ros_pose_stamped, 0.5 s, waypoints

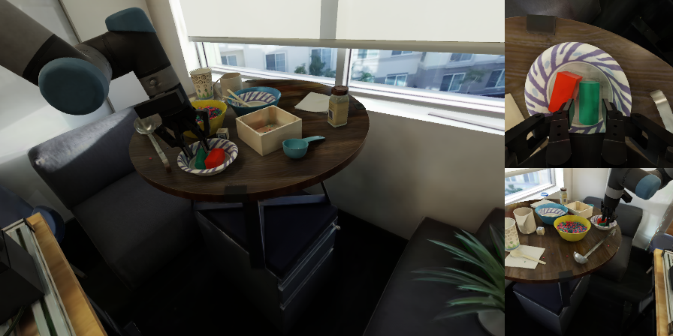R 477 -107 50, 11 -19 -97, -73 65 -21, 36. Camera 220 -591 361, 53 60 -60, 68 -72 -11
pose: {position: {x: 0.4771, y: -0.1075, z: 0.0497}, orientation: {x: -0.400, y: 0.909, z: -0.112, w: 0.013}}
gripper: {position: 0.0357}

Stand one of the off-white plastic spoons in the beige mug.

pose: {position: {x: 0.5087, y: -0.0759, z: 0.1361}, orientation: {x: -0.486, y: 0.865, z: -0.120, w: 0.000}}
gripper: {position: 0.0196}
